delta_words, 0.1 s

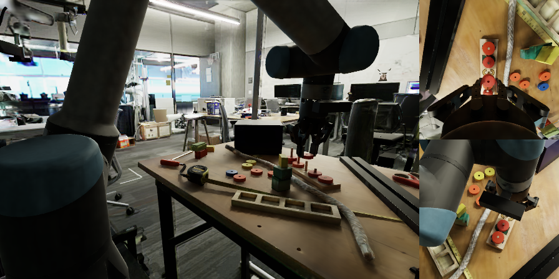R 288 172 618, -2 99 11, -98 0 -20, 33. Camera 250, 0 21 98, 100 2 0

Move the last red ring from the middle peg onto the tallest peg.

R up 2 tipaway 0 close 32
